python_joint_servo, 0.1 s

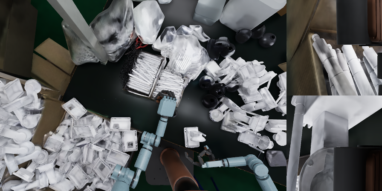R joints 94 -86 59 95 81 -72 33, 229 -96 70, 85 14 -51, 5 -98 -19, 117, tips -77 -52 121, -112 -184 108, -87 -195 105, -14 -81 61, 5 -92 53. L joints -105 -97 -67 49 -17 32 -126, 558 134 78, 29 46 -84, 94 3 34, 23, tips -70 82 100, -71 113 107, -48 123 106, -12 82 61, 8 92 54. Camera 499 264 1082, 7 0 -100, 1 -100 0
right.servo_j([1.648, -1.504, 1.036, 1.655, 1.408, -1.252, 0.576])
right.gripper.move(0.117)
right.move_thumb(-0.077, -0.052, 0.121)
right.move_index(-0.112, -0.184, 0.108)
right.move_middle(-0.087, -0.195, 0.105)
right.move_ring(-0.014, -0.081, 0.061)
right.move_little(0.005, -0.092, 0.053)
left.servo_j([-1.834, -1.693, -1.178, 0.855, -0.289, 0.557, -2.204])
left.gripper.move(0.023)
left.move_thumb(-0.070, 0.082, 0.100)
left.move_index(-0.071, 0.113, 0.107)
left.move_middle(-0.048, 0.123, 0.106)
left.move_ring(-0.012, 0.082, 0.061)
left.move_little(0.008, 0.092, 0.054)

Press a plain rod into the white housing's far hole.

right.gripper.move(0.119)
right.move_thumb(-0.076, -0.052, 0.121)
right.move_index(-0.112, -0.183, 0.109)
right.move_middle(-0.087, -0.194, 0.105)
right.move_ring(-0.014, -0.081, 0.062)
left.servo_j([-1.833, -1.694, -1.179, 0.854, -0.288, 0.555, -2.199])
left.gripper.move(0.026)
left.move_thumb(-0.072, 0.082, 0.101)
